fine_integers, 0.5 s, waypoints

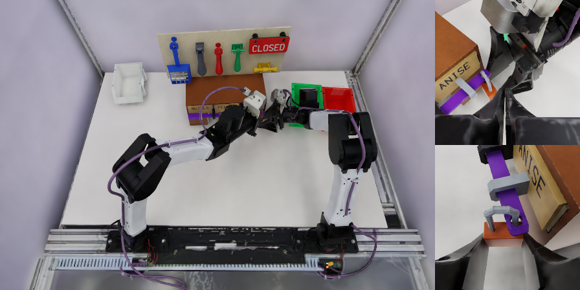R 438 -125 62, 20 94 -26, 98 -21 0, 38. L 387 -110 161, 68 -69 -23, -71 -71 4, 0. Camera -166 14 957, 49 3 -87, 1 -100 -3
43848,-12517,6207,-15771,-12737,-12008,3765,38736,-11029,16125,19885,-7865,15421,0

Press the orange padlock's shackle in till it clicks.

43852,-12538,6189,-15805,-12787,-12189,2251,41330,-10014,15725,20427,-7277,16240,0
